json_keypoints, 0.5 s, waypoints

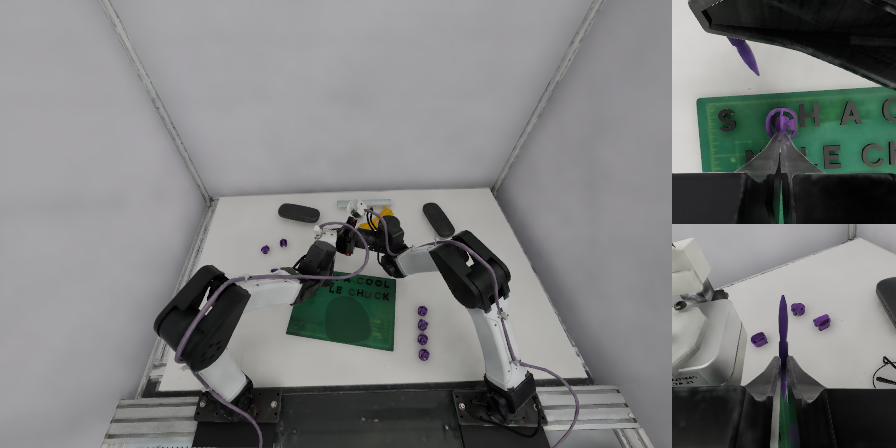R 405 105 137, 25 97 5, 95 -23 -22, 6. L 344 109 49, 72 -16 -67, -21 -98 1, 1. Camera -115 52 825, 64 3 -76, 1 -100 -3
{"right": {"points": [375.4, -11.1, 131.1, 392.7, 108.1, 139.4, 417.5, 102.1, 133.7]}, "left": {"points": [257.4, 128.4, 129.5, 342.0, 99.2, 48.9, 346.3, 119.7, 48.7]}}

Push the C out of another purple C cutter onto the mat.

{"right": {"points": [373.3, -12.5, 119.3, 391.8, 106.5, 122.9, 410.7, 102.0, 117.9]}, "left": {"points": [260.6, 125.8, 134.7, 350.1, 97.0, 59.5, 353.9, 116.7, 59.2]}}
